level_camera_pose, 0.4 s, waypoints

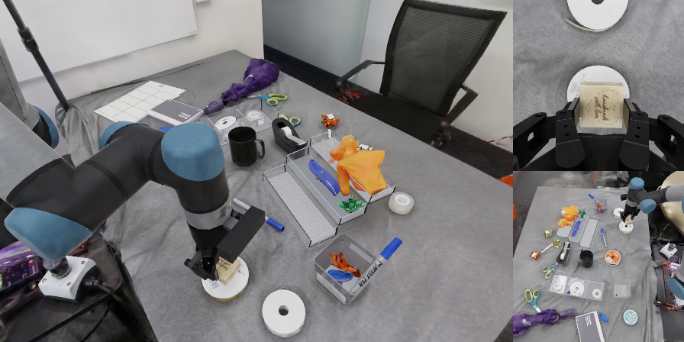R -97 517 304, 0 100 0, -55 0 -83, 47. Camera 604, -4 68 74, 100 6 0
R476629326500600500445500417047

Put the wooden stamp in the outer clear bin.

R470626359500600500454500411006
